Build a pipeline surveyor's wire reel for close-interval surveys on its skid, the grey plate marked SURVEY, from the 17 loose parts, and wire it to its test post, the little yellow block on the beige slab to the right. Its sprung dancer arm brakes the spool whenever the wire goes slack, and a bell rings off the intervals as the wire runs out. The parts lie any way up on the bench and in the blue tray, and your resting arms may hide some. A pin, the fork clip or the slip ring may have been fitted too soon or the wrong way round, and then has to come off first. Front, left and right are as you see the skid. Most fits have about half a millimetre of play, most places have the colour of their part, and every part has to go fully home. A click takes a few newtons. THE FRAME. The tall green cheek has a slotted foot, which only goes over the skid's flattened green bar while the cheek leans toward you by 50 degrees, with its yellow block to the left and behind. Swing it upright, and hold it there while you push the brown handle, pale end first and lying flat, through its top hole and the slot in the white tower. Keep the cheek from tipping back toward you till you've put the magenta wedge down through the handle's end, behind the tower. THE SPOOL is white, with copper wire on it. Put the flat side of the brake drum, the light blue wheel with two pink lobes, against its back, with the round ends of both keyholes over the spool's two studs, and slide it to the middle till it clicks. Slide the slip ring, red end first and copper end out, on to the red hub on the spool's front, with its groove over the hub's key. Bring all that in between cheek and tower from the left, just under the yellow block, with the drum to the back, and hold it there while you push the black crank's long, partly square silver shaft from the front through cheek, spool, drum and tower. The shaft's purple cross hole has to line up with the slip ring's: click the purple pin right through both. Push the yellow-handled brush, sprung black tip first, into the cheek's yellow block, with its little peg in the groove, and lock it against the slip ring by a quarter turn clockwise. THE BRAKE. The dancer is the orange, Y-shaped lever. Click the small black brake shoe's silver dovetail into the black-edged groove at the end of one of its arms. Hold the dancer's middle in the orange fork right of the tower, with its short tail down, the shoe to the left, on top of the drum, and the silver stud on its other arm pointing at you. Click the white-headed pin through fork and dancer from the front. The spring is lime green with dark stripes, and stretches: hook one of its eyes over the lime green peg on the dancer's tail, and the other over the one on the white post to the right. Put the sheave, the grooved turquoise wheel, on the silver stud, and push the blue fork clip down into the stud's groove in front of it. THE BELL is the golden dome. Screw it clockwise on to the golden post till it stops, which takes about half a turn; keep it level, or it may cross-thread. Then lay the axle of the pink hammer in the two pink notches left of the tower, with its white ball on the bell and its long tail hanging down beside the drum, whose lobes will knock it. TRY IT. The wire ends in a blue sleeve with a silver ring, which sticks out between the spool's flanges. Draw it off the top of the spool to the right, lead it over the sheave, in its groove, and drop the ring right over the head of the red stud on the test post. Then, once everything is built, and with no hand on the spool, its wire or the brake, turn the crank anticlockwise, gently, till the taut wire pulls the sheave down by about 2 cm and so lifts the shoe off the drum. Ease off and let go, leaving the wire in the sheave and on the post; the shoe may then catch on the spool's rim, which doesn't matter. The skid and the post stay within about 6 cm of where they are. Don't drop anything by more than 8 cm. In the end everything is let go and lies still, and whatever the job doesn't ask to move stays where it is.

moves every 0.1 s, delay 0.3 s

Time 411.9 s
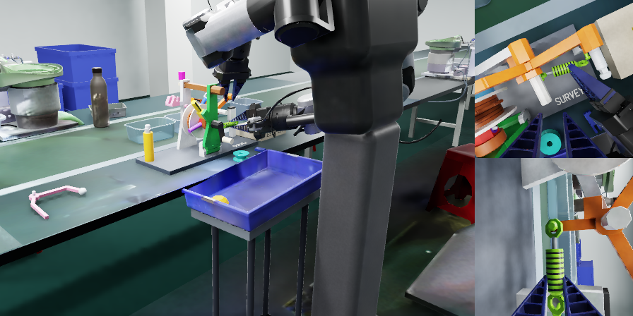C519 R497601628408524532482404519017e622559594 L496577613485594531590500543024e484521534

R505500505
R505500505
R505501505
R504501504
